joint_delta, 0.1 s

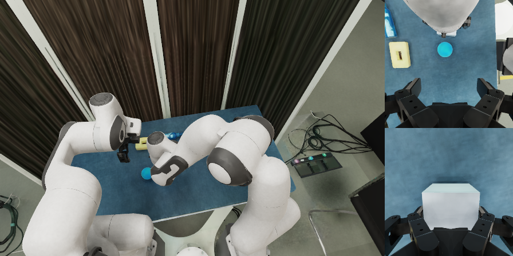R joints 27 18 20 -138 -10 153 106, 322 122 52, -3 0 -100, -100 9 3, 67. L joints 0 -41 0 -155 -1 112 45, 323 246 301, -2 -1 -100, -100 0 2, 85. Camera -140 -4 1143, 56 -3 -83, -6 -100 -1

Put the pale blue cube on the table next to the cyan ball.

R515504483501473511525460
